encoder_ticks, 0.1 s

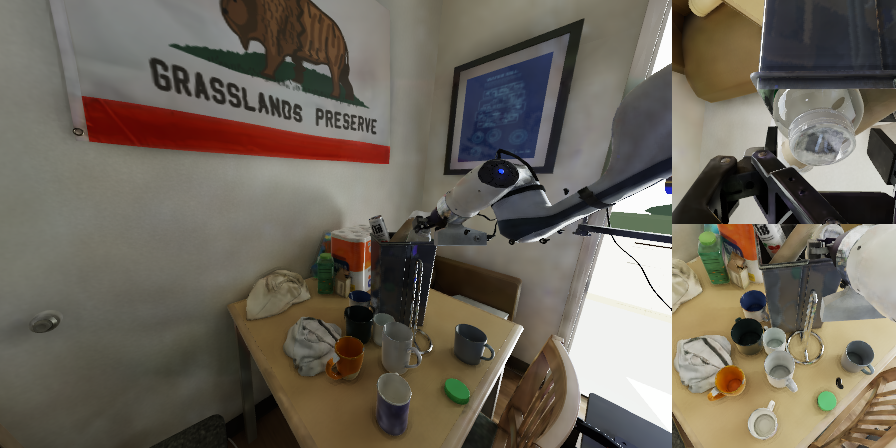R joints -53 -10 40 -132 -78 163 95, 626 -131 399, 67 -50 -56, 60 80 0, 68. Camera 255 565 571, 77 -60 -21, -61 -79 2
1448,1937,2508,550,1160,3908,3131,68

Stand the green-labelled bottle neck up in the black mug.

1441,1977,2520,584,1124,3881,3154,68
